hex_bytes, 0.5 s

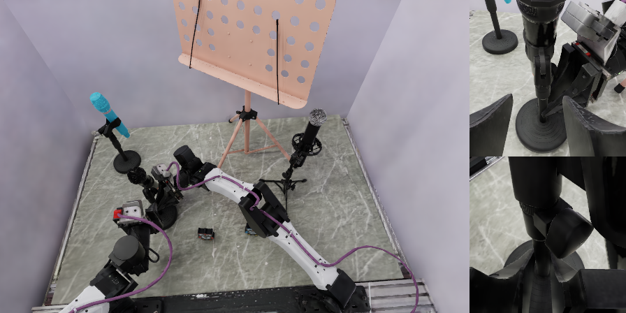R -283 848 387, -79 13 -60, -60 4 80, 16. L -286 745 335, -16 7 98, 99 -3 17, 53. Camera 924, -2 82 57, 100 2 0

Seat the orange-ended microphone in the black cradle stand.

800800800800800800FFF8008018018067FF80362B
